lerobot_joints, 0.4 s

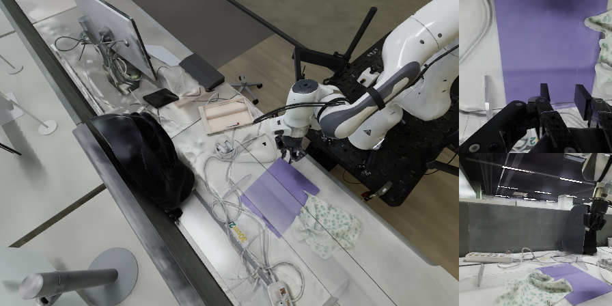R joints -5 0 -18 -138 19 137 -38, 465 -155 238, 9 20 -98, -2 98 20, 35. Camera 894 -30 1032, -30 -34 -89, -75 66 0
{"j1.pos": -5.0, "j2.pos": -0.3, "j3.pos": -17.9, "j4.pos": -138.1, "j5.pos": 19.0, "j6.pos": 136.7, "j7.pos": -38.2, "grip.pos": 39}

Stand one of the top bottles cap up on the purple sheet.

{"j1.pos": -16.6, "j2.pos": 19.6, "j3.pos": -20.3, "j4.pos": -115.1, "j5.pos": 20.7, "j6.pos": 129.4, "j7.pos": -80.9, "grip.pos": 39}
